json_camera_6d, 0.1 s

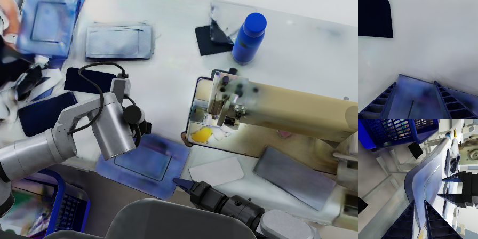R -5 157 1100, -77 -26 59, -39 -53 -75, 19. L -135 18 1143, 1 -2 100, 100 6 -1, 70. Camera 1134, 0 -22 -98
{"right": {"position": [-0.005, 0.157, 1.100], "rotation": [-0.507, 0.807, -0.304, -0.395, -0.530, -0.750], "gripper": 0.019}, "left": {"position": [-0.135, 0.018, 1.143], "rotation": [0.055, -0.998, -0.020, 0.998, 0.056, -0.009], "gripper": 0.070}}

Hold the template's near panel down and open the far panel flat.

{"right": {"position": [-0.013, 0.151, 1.088], "rotation": [-0.504, 0.809, -0.302, -0.394, -0.526, -0.754], "gripper": 0.020}, "left": {"position": [-0.135, 0.018, 1.143], "rotation": [0.056, -0.998, -0.020, 0.998, 0.056, -0.010], "gripper": 0.070}}
